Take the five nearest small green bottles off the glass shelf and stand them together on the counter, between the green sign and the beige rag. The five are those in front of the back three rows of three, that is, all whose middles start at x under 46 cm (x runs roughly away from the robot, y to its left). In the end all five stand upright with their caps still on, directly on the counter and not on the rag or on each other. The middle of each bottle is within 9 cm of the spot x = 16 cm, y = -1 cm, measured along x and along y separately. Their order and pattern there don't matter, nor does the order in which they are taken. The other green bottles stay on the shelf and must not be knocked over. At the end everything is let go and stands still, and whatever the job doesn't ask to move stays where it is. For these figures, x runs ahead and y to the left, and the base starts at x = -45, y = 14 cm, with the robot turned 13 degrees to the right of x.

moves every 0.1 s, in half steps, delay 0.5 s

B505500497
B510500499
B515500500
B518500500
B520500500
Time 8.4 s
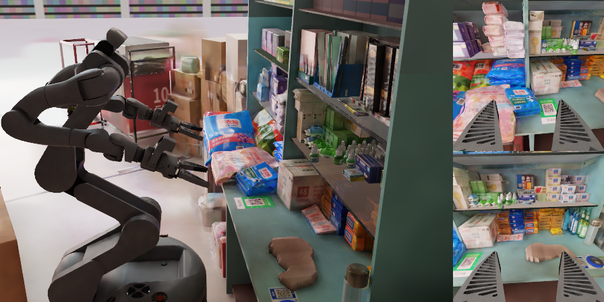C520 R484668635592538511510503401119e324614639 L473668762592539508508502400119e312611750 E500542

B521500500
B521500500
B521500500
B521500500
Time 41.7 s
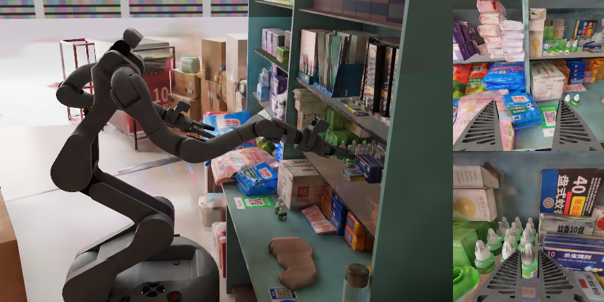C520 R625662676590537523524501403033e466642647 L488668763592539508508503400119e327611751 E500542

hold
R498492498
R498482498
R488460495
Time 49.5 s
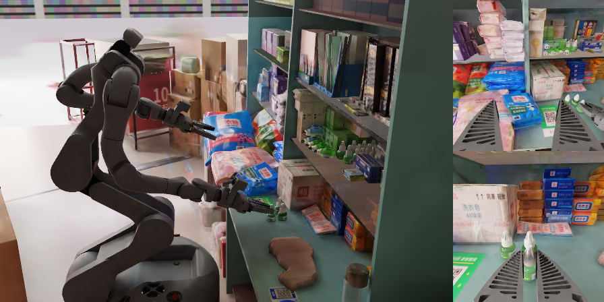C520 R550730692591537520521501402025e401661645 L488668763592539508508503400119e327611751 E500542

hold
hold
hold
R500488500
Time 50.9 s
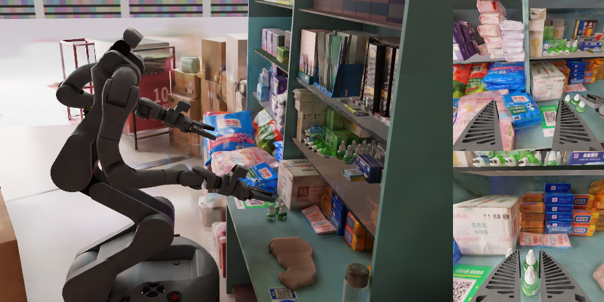C520 R551713692590537522524500403034e397661642 L488668763592539508508503400119e327611751 E500542

R564394480500482498500
R570402484500484498500
R571410490498486498500e608488487
R569428496498488500500
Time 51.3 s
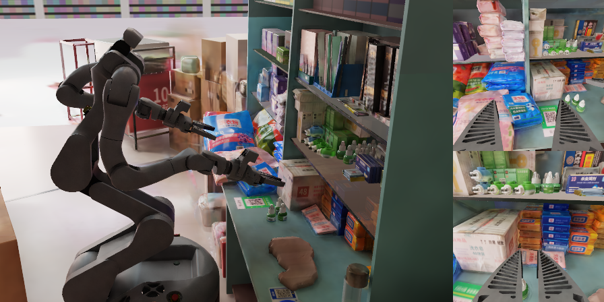C520 R559693687588538530532500405030e405662635 L488668763592539508508503400119e327611751 E500542

R564440498500490500500
R564448502502490498500
R566452504500492498500
R568458508500492498500
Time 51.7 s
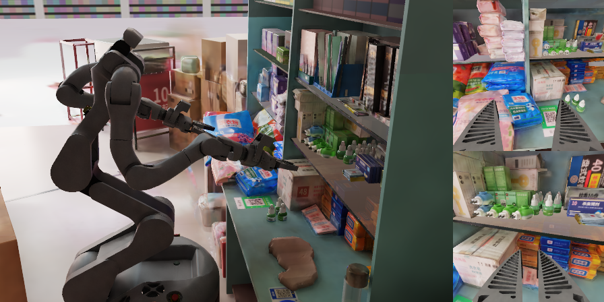C520 R571675684584538540543501410030e422662630 L488668763592539508508503400119e327611751 E500542

R567462518500492498500
R567468520502492498500
R563472520502492498500
R545478514
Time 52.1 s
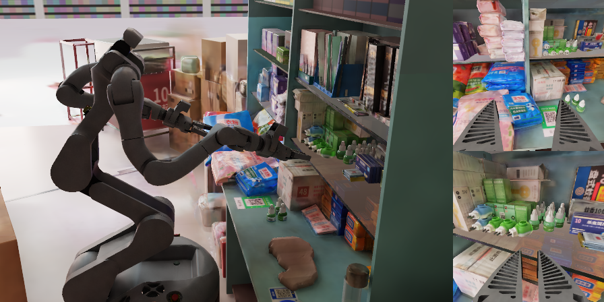C520 R583665684580538546549500413030e439658629 L488668763592539508508503400119e327611751 E500542

R537482513
R533488517
R529490515500496498500
R523490512
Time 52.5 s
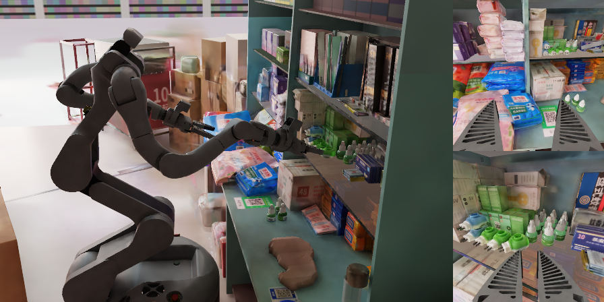C520 R596661687578538550554500416030e452652629 L488668763592539508508503400119e327611751 E500542

R522490506
R518492506
R510492505
R507494507
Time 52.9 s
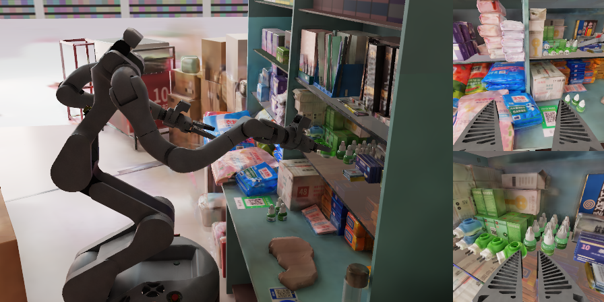C520 R603659690577538552556501417030e459648631 L488668763592539508508503400119e327611751 E500542

R509496507
R511494507
R513494507
R509494507
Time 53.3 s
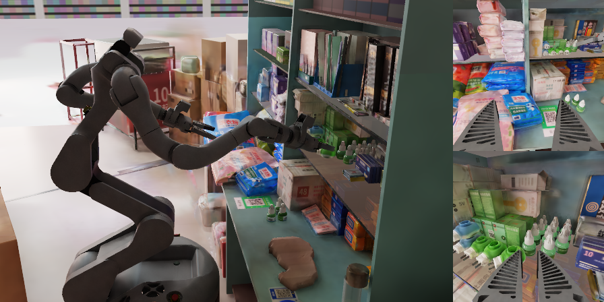C520 R606658691577538552556500417030e462646632 L488668763592539508508503400119e327611751 E500542

R506494505
R502494502
R502496502
R500496502
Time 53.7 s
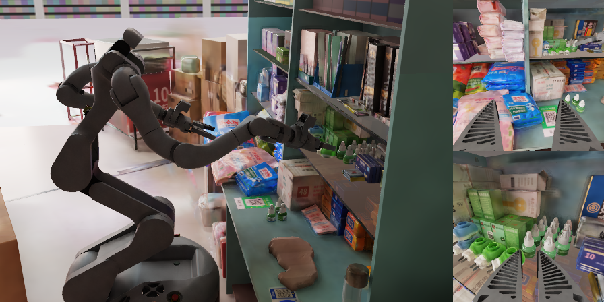C520 R608659692577538552556500417030e463645632 L488668763592539508508503400119e327611751 E500542

R500496502
R500496502
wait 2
R513502509
R526504518
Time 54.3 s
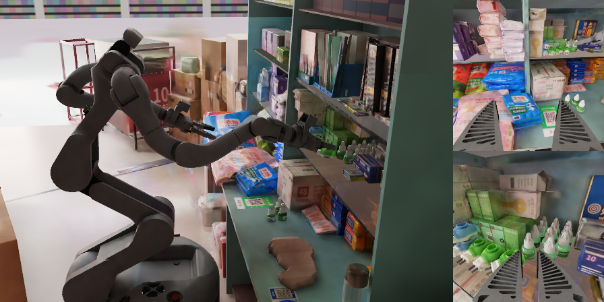C520 R609658692577537552556500417030e464645633 L488668763592539508508503400119e327611751 E500542

R544508528
R553510535
R549508532
R540504526
R528504519
R519502514
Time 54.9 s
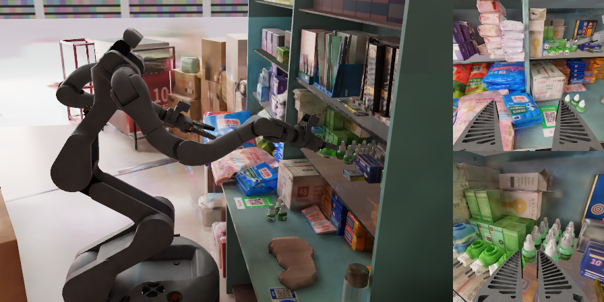C520 R612659695577537552556500417030e466643635 L488668763592539508508503400119e327611751 E500542

R509500507500500500488
R504500502500500500488
R500500500500500500492
R500500500500500500493
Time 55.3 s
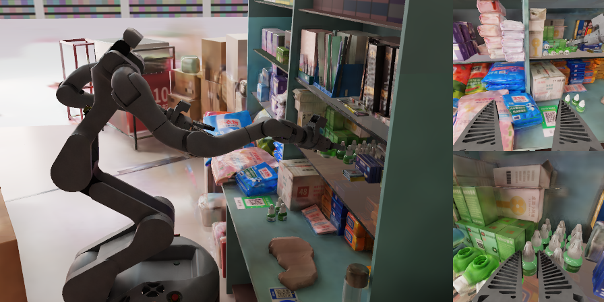C520 R620662700577537552556500417030e472637641 L488668763592539508508503400119e327611751 E500542

R500502500500500502493
R500492500
R498482500
R489458493
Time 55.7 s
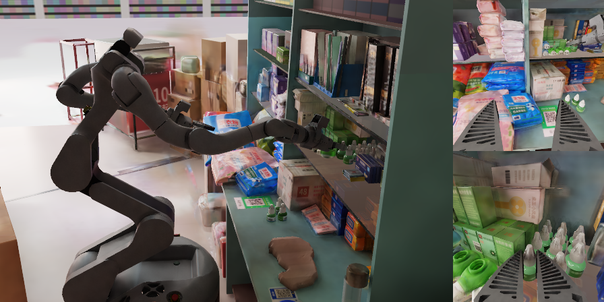C520 R622662701577537552556500417025e474635643 L488668763592539508508503400119e327611751 E500542

R481440482
R478450476
R478468476
R487490483
R497500490
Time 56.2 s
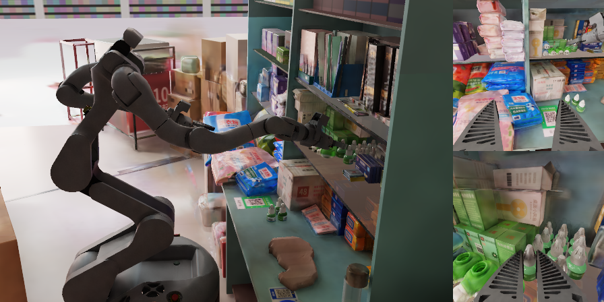C520 R621659702576538553557500418025e474635642 L488668763592539508508503400119e327611751 E500542

R501504492
R501504492
R501504494
R501502494
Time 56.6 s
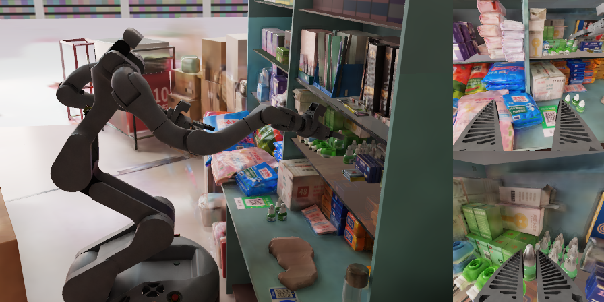C520 R617649699576537553557499418025e473636639 L488668763592539508508503400119e327611751 E500542

R500502496
hold
hold
hold
hold
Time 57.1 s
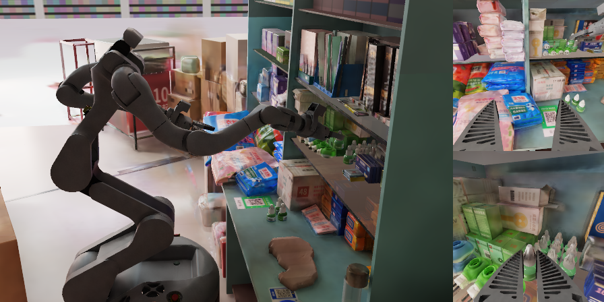C520 R617650699576538553557500418025e473636639 L488668763592539508508503400119e327611751 E500542

R485500493
R469500487
R450504480
R436506476
R430508474
R430510476500502500490
R430512476500506500490
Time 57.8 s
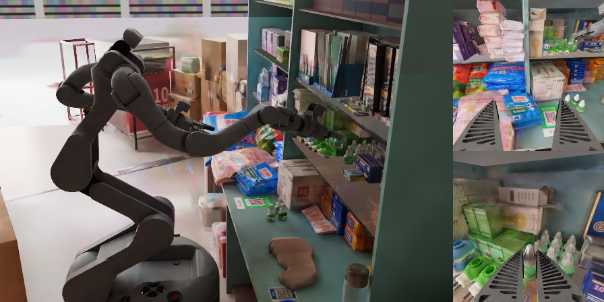C520 R615649698576537552556500417025e471638638 L488668763592539508508503400119e327611751 E500542

R430514480500506502504
R427516484500506502500
R429518486500506500500
R429526490500506500490
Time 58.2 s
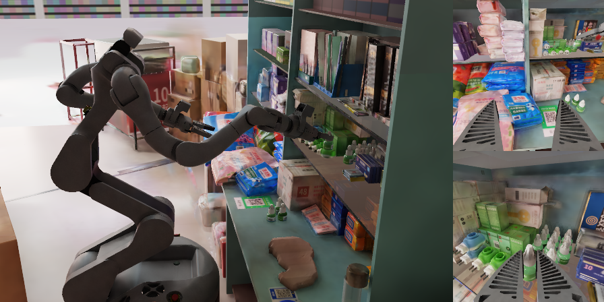C520 R604648693577537552556500417025e463645633 L488668763592539508508503400119e327611751 E500542

R430532492500508502490
R432538496500508502504
R436542498500510502500
R442548503500510500490
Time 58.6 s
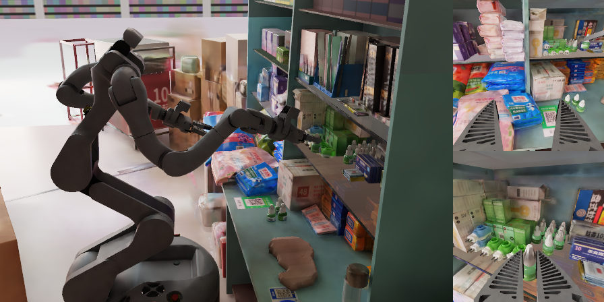C520 R590650688580537548552500415025e452652631 L488668763592539508508503400119e327611751 E500542

R443552513500508500490
R448556518502508500504
R452556520502510500500
R458558522500510500500
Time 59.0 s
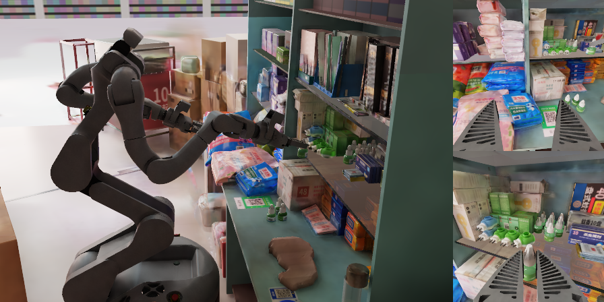C520 R577655686582537543547500412025e438658632 L488668763592539508508503400119e327611751 E500542

R462560527500510500490
R467562527500510500490
R469564529502508500504
R473562530502508500500
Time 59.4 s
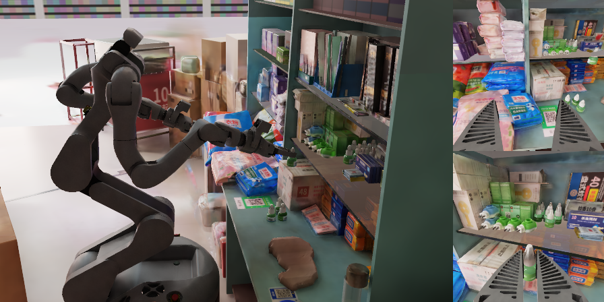C520 R567665687585537538541500409025e422662635 L488668763592539508508503400119e327611751 E500542

R475564532500508500500
R475562532500508500490
R477560532500508500490
R477560534500508500504
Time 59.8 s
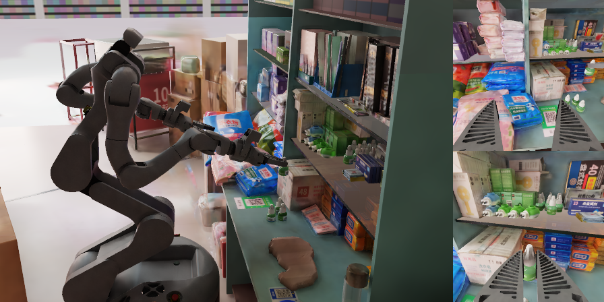C520 R560677691587537531534500406025e409662638 L488668763592539508508503400119e327611751 E500542

R477560534500506500500
R477560532502506500500
R479560532500506498490
R481562530
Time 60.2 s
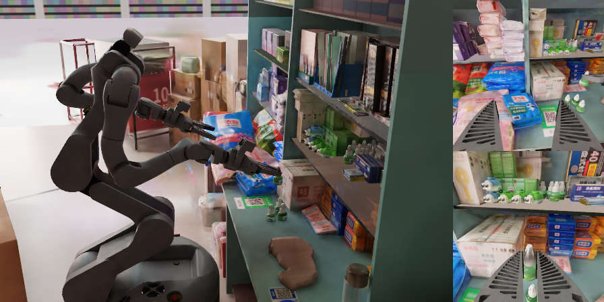C520 R555690697589538526528500404025e402661642 L488668763592539508508503400119e327611751 E500542

R483564529500500498504
R488562521
R494554520
R499532514500500498490
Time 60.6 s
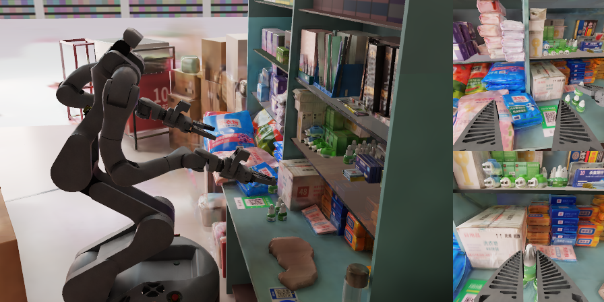C520 R551703702590538521523500403025e398660647 L488668763592539508508503400119e327611751 E500542

R501524512
R501524512500498498504
R501524512
R503516512
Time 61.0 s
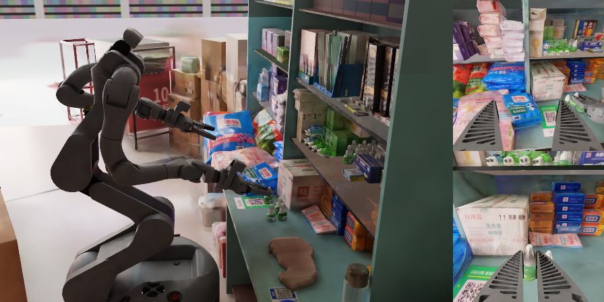C520 R548717705590538520522500402025e398660649 L488668763592539508508503400119e327611751 E500542

R503510514502498498490
R501508514
R501506512502498498504
R501504512
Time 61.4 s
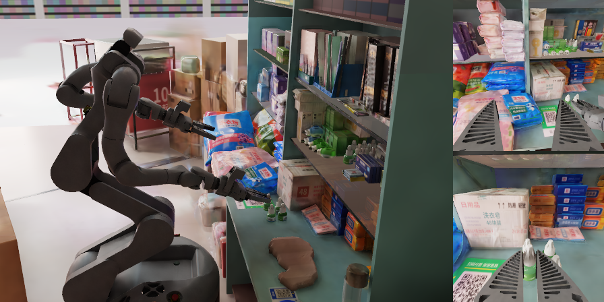C520 R547724705590538519521500402025e400660650 L488668763592539508508503400119e327611751 E500542

R503502512
R503502512502498498490
R503500512
R501502512502498498504
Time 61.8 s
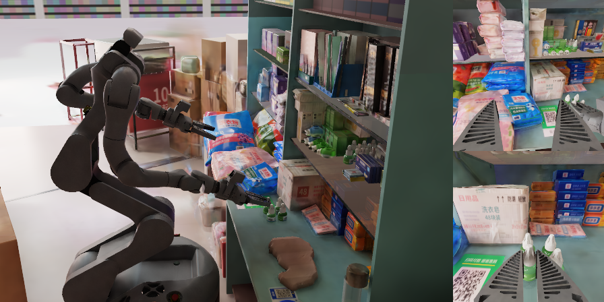C520 R547728705590538519521500402024e402660651 L488668763592539508508503400119e327611751 E500542

R499500512
R499500512
R499500512500498502490
R499500512
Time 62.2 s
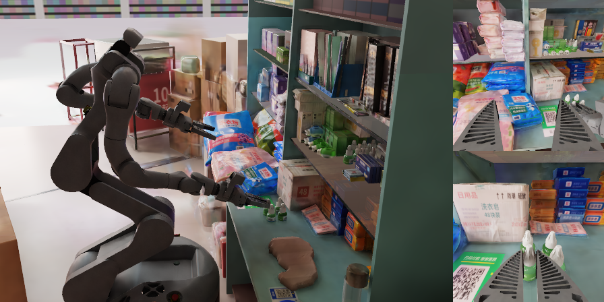C520 R547730705591538519521500402025e403660651 L488668763592539508508503400119e327611751 E500542

R497500510500498500504
R497500510
R497500508
R499500506500498500490
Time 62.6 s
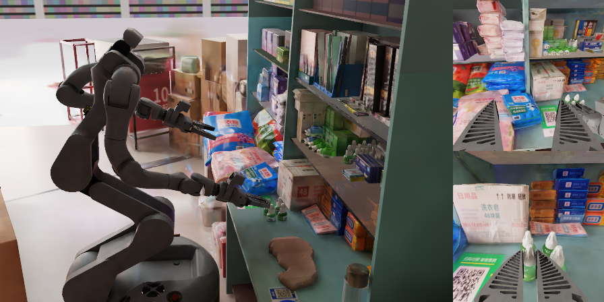C520 R548730706591537520521500402025e403660652 L488668763592539508508503400119e327611751 E500542

R499500506
R500500504500500500504
hold
hold
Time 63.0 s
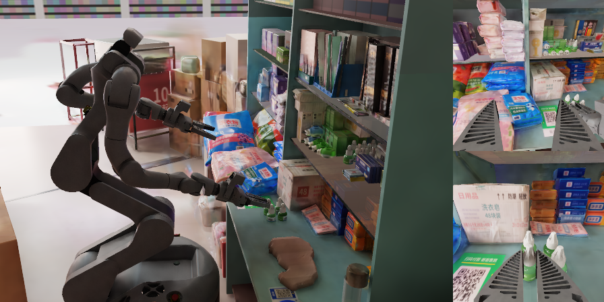C520 R548730706591537520521500402025e403660652 L488668763592539508508503400119e327611751 E500542

R500500500500500500521
R500500500500500500521
R500500500500500500515
hold
